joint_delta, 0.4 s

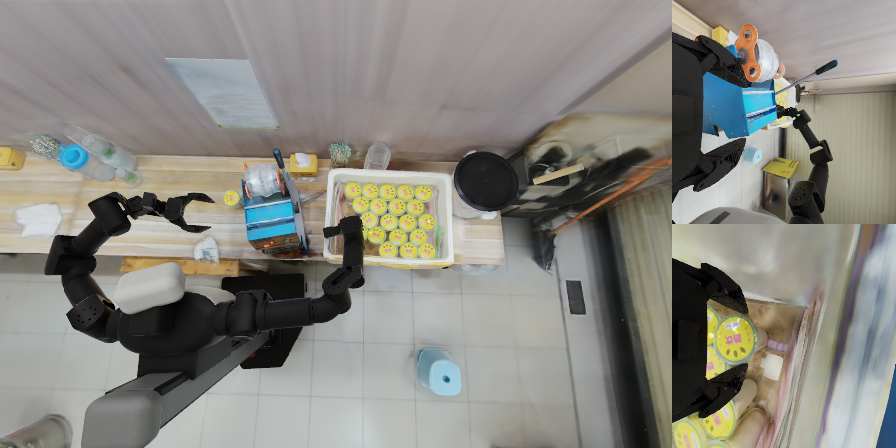R joints 20 -98 11 -85 2 -9 54, 329 -627 133, 2 -13 -99, 99 14 0, 92. L joints -67 50 -51 -120 70 39 -38, 372 -69 468, -10 -95 -31, -99 10 0, 92. Camera 90 -529 1456, 22 0 -98, -5 -100 -1

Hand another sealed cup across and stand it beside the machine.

R642510355563507456500501 L500500500500500500500501
